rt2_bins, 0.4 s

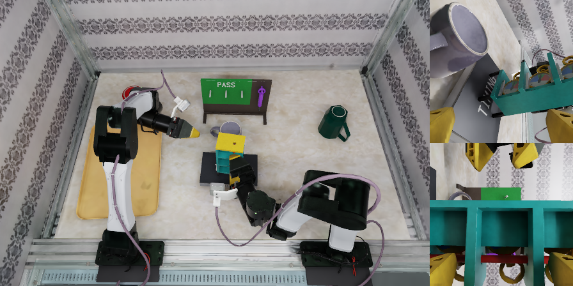R 234 -6 138, 93 37 -3, 3 1 100, 73. L 352 113 121, -22 -94 -24, -51 -10 85, 73. Camera -185 17 963, 51 3 -86, 1 -100 -3

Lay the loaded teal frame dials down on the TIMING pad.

0 131 129 128 128 128 126 54 128 128 128 128 128 128 54
